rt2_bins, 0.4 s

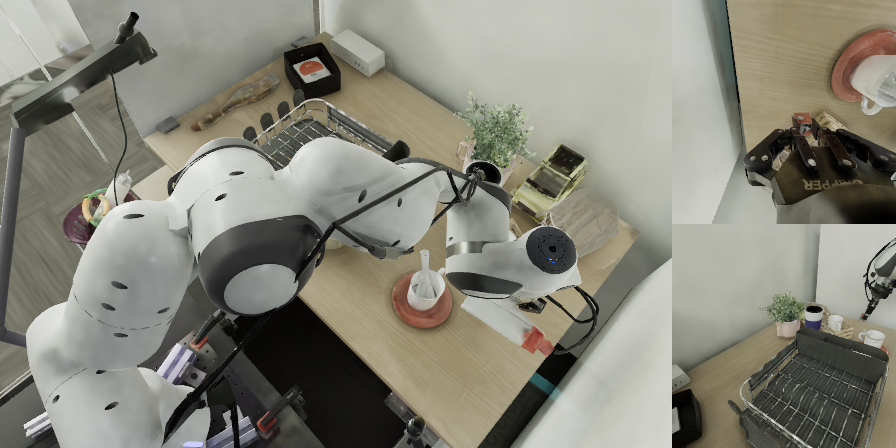R 632 -317 307, 25 2 -97, -11 99 -1, 29. Camera 134 -315 1168, 38 37 -85, 70 -72 0

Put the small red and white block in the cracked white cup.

0 163 149 143 129 128 128 255
